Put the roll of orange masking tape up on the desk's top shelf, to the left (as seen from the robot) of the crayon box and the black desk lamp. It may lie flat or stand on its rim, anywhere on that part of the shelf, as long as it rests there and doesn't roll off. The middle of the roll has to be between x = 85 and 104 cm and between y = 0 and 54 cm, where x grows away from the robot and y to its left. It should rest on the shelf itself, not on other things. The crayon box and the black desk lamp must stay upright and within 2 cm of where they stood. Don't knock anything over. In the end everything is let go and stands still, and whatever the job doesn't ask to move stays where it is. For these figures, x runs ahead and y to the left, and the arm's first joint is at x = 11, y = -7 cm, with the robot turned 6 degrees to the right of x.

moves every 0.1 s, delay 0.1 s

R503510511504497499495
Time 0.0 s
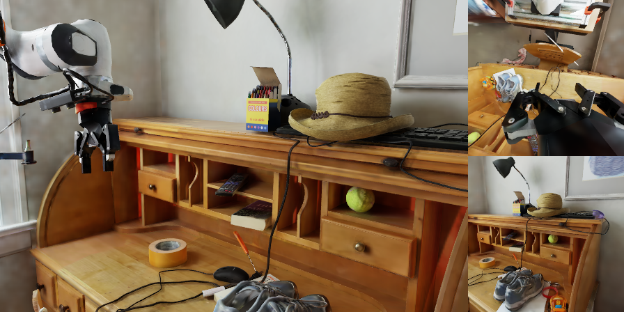C510 R421550465506598479423518561088e364454376

R505520523509493498495
R507530532513490498492
R507536534514489498500
R506536533514489499500
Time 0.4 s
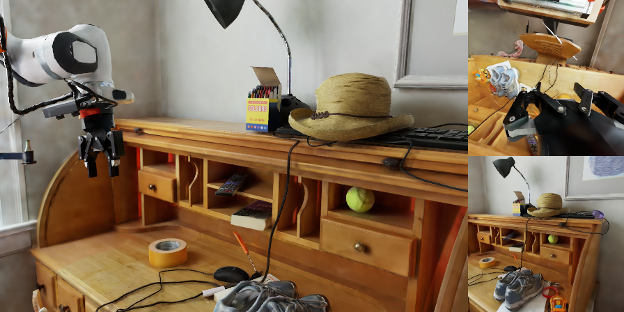C510 R423556473510599490419514557079e366454377

R506535533514489499500
R506534534514490500500
R506534535515490500500
R507534536515490501492
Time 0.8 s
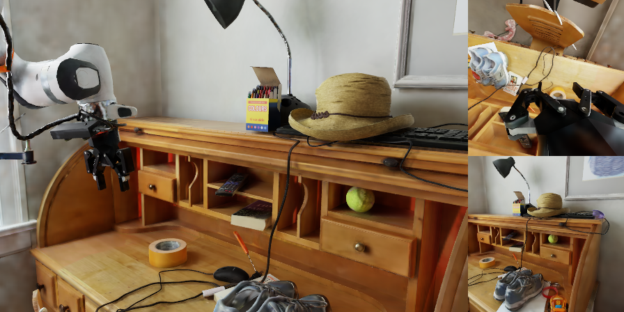C510 R425566484512599505414508550079e370454382

R507535536515490501492
R508535536515490501493
R508535536514490500495
R508536536513491498495
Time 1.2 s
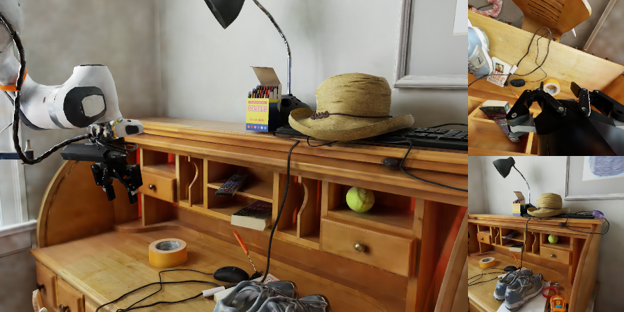C510 R427576495511597521409501542070e377455389

R508536536512491497500
R508536537512491496500
R509536537512490496500
R510536538512490495500
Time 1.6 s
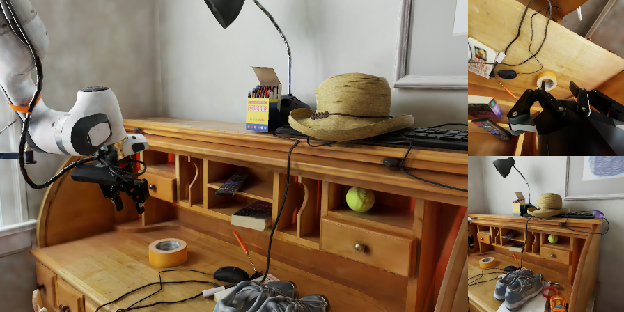C510 R429586506512593535406499535066e386459399

R512535539512492495500
R513534540512494495500
R512531538511496496500
R510526533509497497500
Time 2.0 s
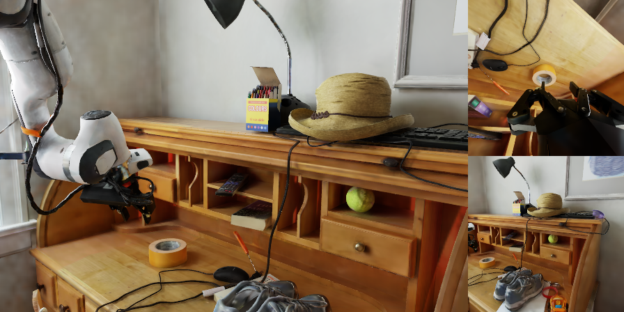C510 R431595515513588546404499529066e395464410

R509522529507497497500
R509517525506498497500
R508513521505498497500
R507510518504498497500
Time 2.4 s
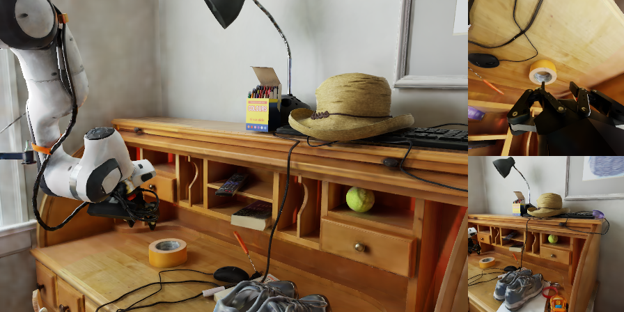C510 R433601521514584552404498529066e400470418

R507509515504498497500
R507508513503499497500
R506508512503499497500
R506508511503499497500
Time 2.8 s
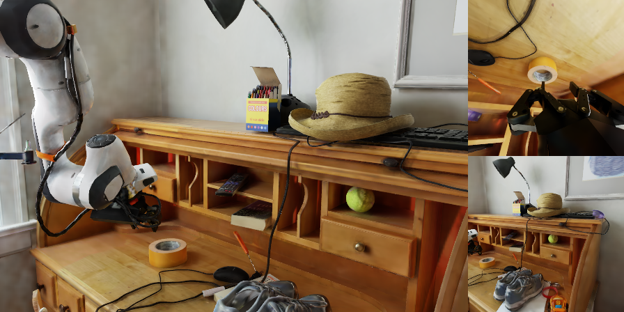C510 R433603524515583554404499528066e401473421

R505507511503499498500
R505505508
R505503506
R505501504
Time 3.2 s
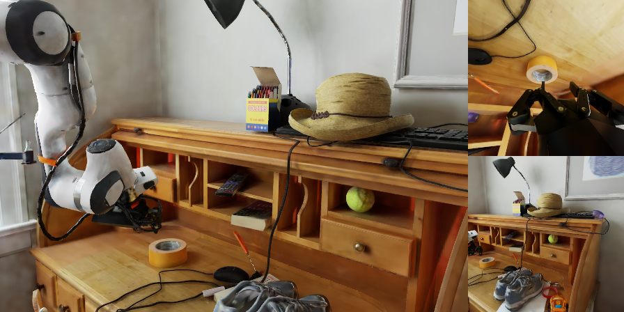C510 R434605526515581556404498528066e402475423

R504500503
R504500503
R504501502
R503501502
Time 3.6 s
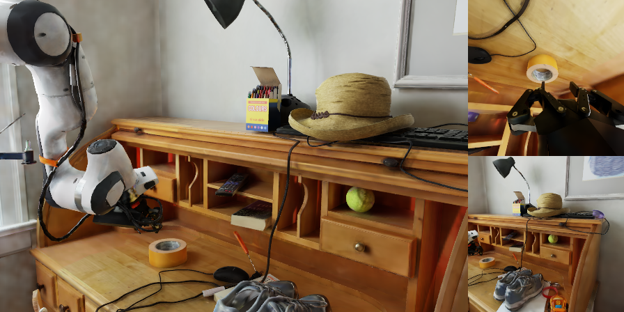C510 R434605527516581557404499528066e402476424

R501501501
hold
hold
hold
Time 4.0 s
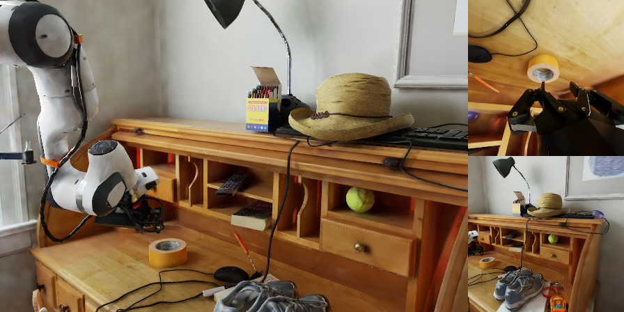C510 R435605527516581557404500528066e402476424

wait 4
R502510510
R503521520500499500500
R503522520
R504530523
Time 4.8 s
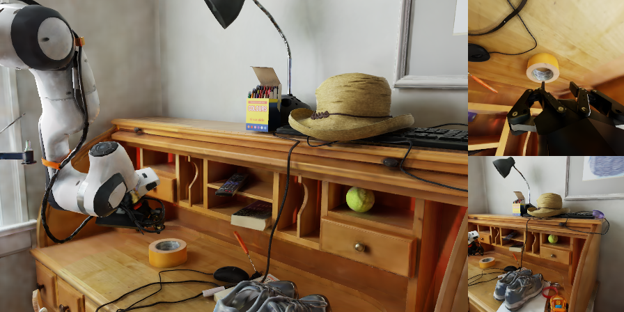C510 R435608530516581557404500527066e403479427

R505532523
R506532523
R506528522
R505525519
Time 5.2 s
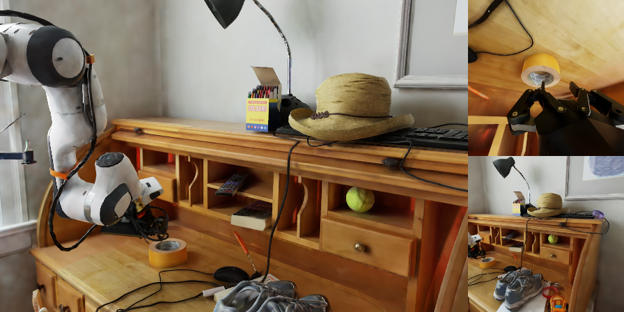C510 R436616535515581556403500526066e405486433

R505521515
R504517512
R503514509
R503512507
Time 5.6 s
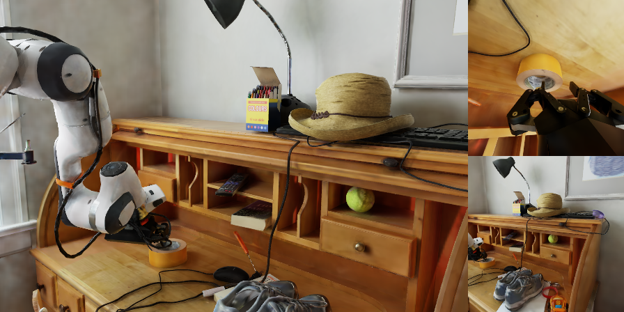C510 R436622539515581557403500526066e406491436

R503511506
R503511506
R502509505
R502507504500500500489
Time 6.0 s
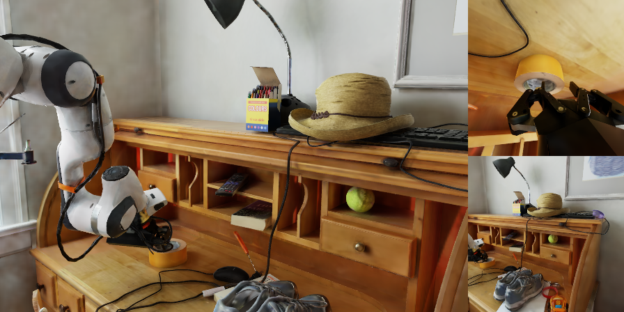C510 R437624540515581557403500526066e407494438

R501505503500500500489
R501504502500500500460
R501504501500500500460
R500503501500500500460
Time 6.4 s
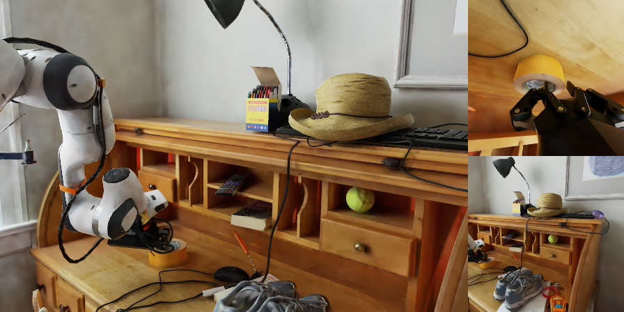C510 R437625540515581557403500525042e407495439

R500503501500500500460
R500502501500500500467
R501502500500501500474
R501502500500501500474
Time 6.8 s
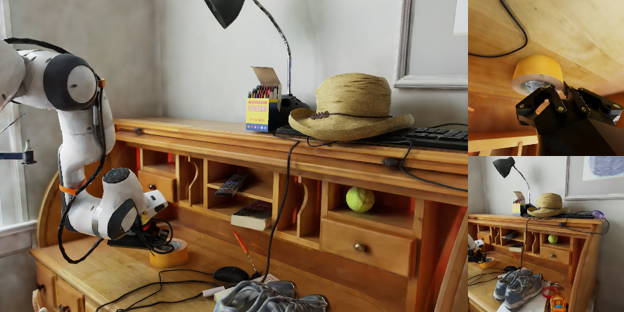C510 R437625541515581557403500525025e407495439

R501502500500501500474
R501502500
R501502500
R501502500
R500491498
R498480497
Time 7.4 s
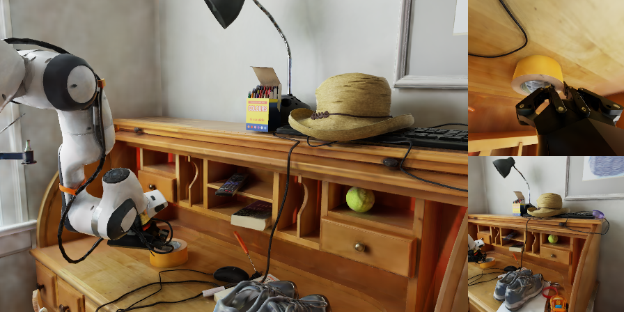C510 R437625541515581557403500526025e406495439

R494462493500502500490
R489445489
R481427483
R473416476
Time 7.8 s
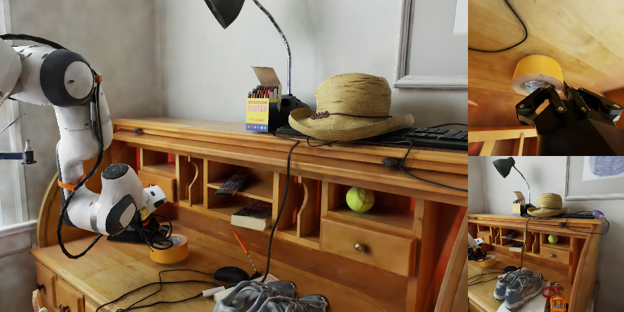C510 R437618542517579559404500527025e404490436

R476434473497500502490
R475433470496500502490
R475431469496501502490
R474424473496501502490
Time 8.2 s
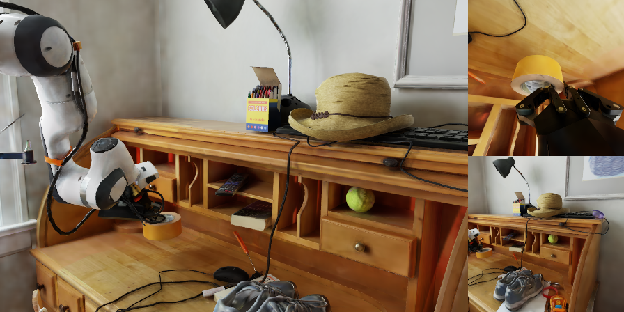C510 R432600540517579559403501526025e397477427

R473416477497501502490
R479435479497501502490
R482435481497502502490
R485435483497502502490
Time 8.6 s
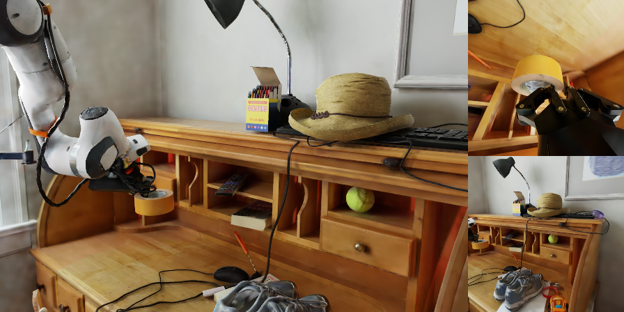C510 R426580540516579559403501525025e390467417

R485427487497501502490
R484419490497500502490
R484414493
R484413495
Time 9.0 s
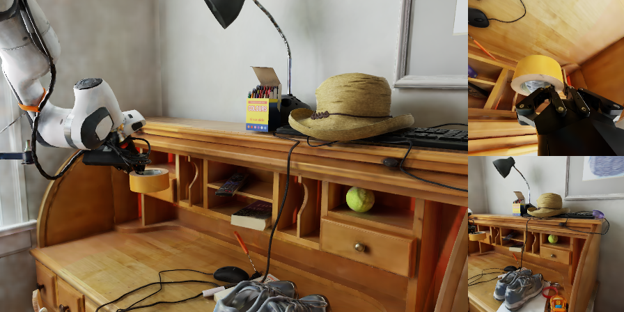C510 R424560540515580558403501525025e385461407

R483414497498499501490
R483417497
R484418498498499501490
R485419499
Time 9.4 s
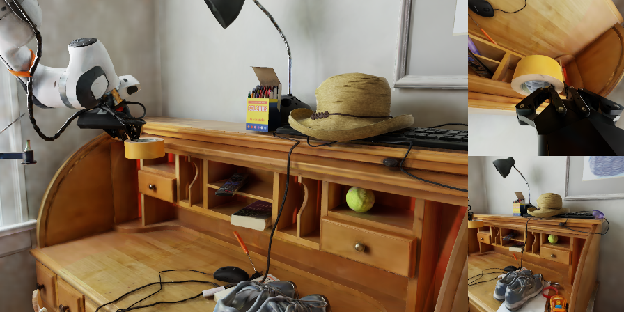C510 R420537543514580559403501523025e381457398

R490421505
R494422511498500501490
R507433524
R518443535498502501490
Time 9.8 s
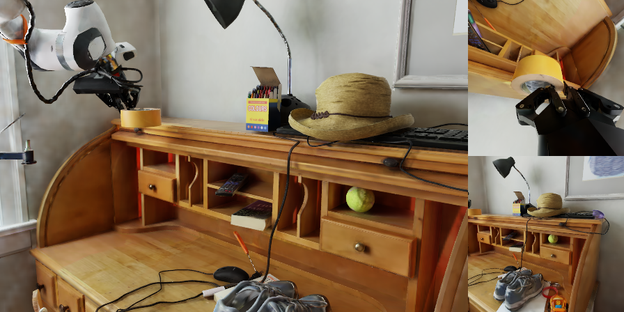C510 R418514546513580559402500521025e380457396

R526464542498503501490
R533481545498504501490
R537493545497505500490
R529496532497504500490
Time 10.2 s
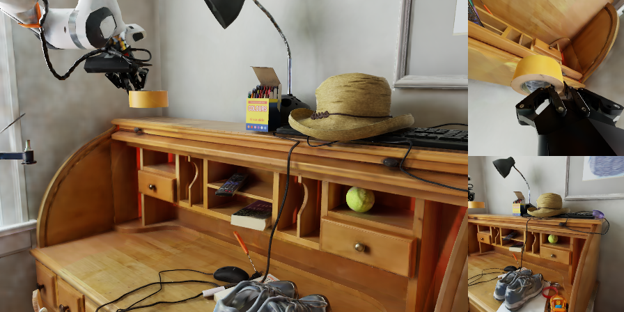C510 R425506558513580559403499523025e384460405

R529496531497504499490
R530495530498505499490
R534494532498505499490
R529493524498505499490
